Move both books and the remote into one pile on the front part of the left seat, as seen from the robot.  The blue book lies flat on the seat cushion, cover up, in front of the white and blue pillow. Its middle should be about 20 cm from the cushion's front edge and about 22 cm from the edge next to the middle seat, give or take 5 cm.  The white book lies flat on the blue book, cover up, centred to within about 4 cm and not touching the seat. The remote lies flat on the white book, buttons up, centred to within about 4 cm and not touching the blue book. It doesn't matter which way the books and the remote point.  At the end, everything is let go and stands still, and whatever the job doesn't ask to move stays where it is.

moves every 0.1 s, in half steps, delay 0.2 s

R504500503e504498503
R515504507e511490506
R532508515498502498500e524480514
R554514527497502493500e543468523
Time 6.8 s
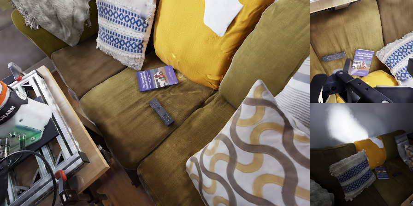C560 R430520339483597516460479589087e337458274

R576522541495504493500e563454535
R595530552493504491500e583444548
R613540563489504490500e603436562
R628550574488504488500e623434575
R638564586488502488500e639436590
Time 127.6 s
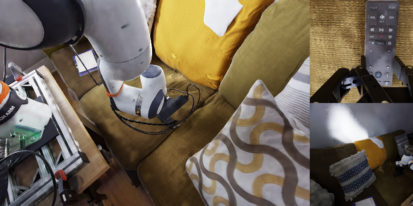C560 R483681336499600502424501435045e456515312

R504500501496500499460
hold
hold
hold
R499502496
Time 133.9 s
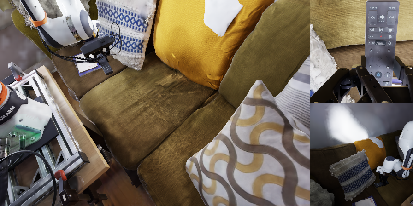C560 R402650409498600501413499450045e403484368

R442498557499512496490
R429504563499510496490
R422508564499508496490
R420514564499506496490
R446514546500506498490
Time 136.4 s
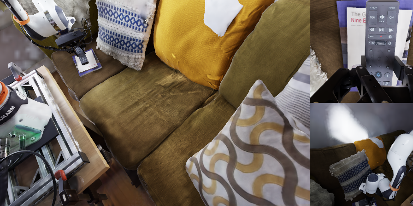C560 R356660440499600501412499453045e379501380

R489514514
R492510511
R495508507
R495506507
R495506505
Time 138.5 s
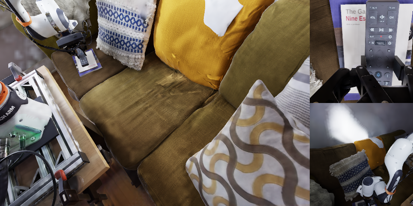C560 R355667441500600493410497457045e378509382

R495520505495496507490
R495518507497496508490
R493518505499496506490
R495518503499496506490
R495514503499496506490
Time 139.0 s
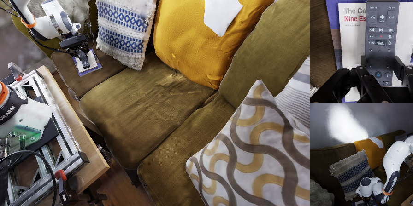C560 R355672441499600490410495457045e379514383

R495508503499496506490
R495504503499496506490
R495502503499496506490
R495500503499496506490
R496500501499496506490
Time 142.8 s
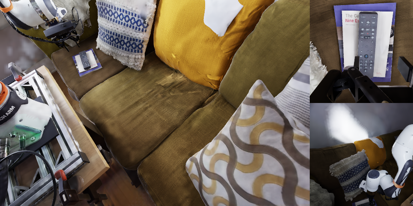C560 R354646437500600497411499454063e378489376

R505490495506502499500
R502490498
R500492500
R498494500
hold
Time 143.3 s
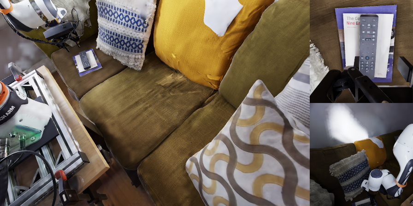C560 R355645435500600501410500455063e378487375

hold
R502504502
R502504502
R500504502
R500504502
R500504502
R500504502
R500504502
R500504502
R500504502
R500504502
R500504502
R500504502
R500504502
R499502504
R499502504
R499500504
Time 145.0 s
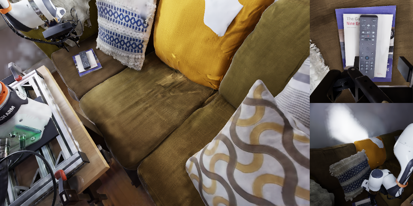C560 R355644435500600501410500456063e378486374

hold
hold
hold
hold
hold
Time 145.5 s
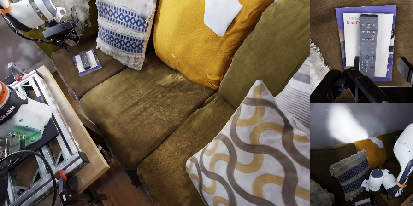C560 R355645436500600501410501456063e378486375

done
